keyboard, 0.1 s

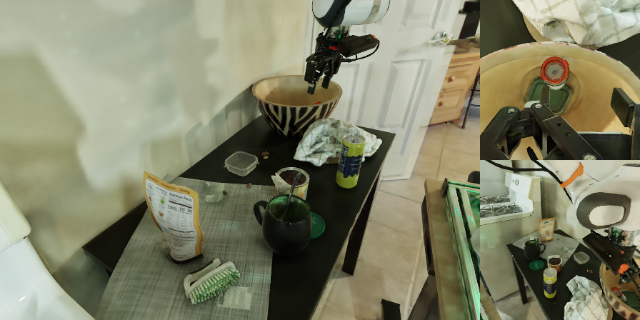R 231 347 922, -11 99 12, -76 0 -64, 66. Camera 537, -2 55 84, 100 4 0

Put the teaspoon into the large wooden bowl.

> a3 s3 q1 x1
